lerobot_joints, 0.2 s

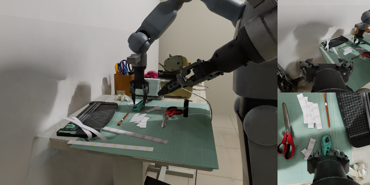R joints -123 -87 59 81 87 -33 -34, 510 -70 24, 0 -3 -100, 99 -14 0, 50. L joints 129 -51 -111 -122 -53 34 52, 306 443 224, 76 -33 -56, -40 -92 0, 103. Camera 257 906 334, 25 -94 -24, -97 -26 0
{"right_j1.pos": -123.0, "right_j2.pos": -86.9, "right_j3.pos": 59.2, "right_j4.pos": 80.8, "right_j5.pos": 87.5, "right_j6.pos": -33.4, "right_j7.pos": -34.2, "right_grip.pos": 48, "left_j1.pos": 129.4, "left_j2.pos": -50.9, "left_j3.pos": -110.9, "left_j4.pos": -122.5, "left_j5.pos": -52.7, "left_j6.pos": 34.3, "left_j7.pos": 51.6, "left_grip.pos": 100}

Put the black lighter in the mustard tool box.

{"right_j1.pos": -122.8, "right_j2.pos": -86.9, "right_j3.pos": 59.3, "right_j4.pos": 80.6, "right_j5.pos": 87.2, "right_j6.pos": -33.3, "right_j7.pos": -34.6, "right_grip.pos": 49, "left_j1.pos": 129.4, "left_j2.pos": -50.9, "left_j3.pos": -110.9, "left_j4.pos": -122.5, "left_j5.pos": -52.7, "left_j6.pos": 34.3, "left_j7.pos": 51.6, "left_grip.pos": 100}
